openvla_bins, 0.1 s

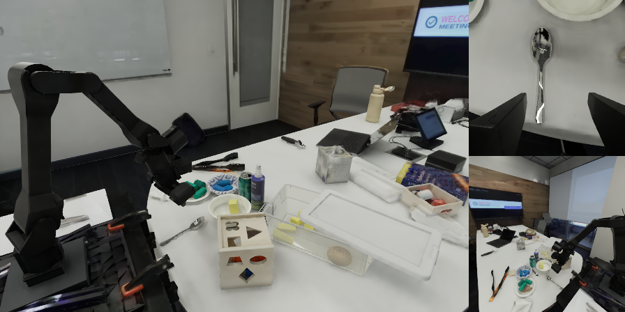R -175 135 798, 23 76 60, 68 32 -66, 50. Camera 630, -2 -90 -44

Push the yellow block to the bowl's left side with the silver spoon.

127 132 131 127 127 128 151
